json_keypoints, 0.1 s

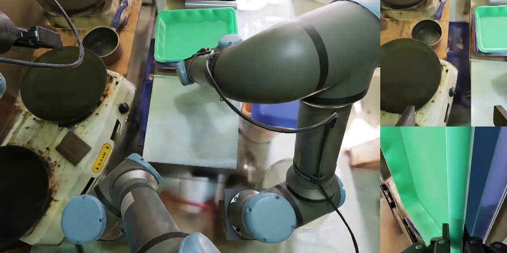R 622 -61 114, 71 48 -51, -59 1 -81, 14. L 370 287 529, 44 -2 -90, -1 -100 2, 88. Camera 40 -51 945, 31 2 -95, -1 -100 -2
{"right": {"points": [536.7, -118.3, 175.4, 632.3, -61.0, 127.8, 612.3, -60.6, 100.3]}, "left": {"points": [317.3, 289.5, 636.6, 369.5, 233.3, 529.8, 371.1, 340.8, 528.1]}}

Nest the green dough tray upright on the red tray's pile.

{"right": {"points": [535.8, -119.5, 173.6, 627.0, -62.2, 119.8, 615.1, -62.0, 103.7]}}
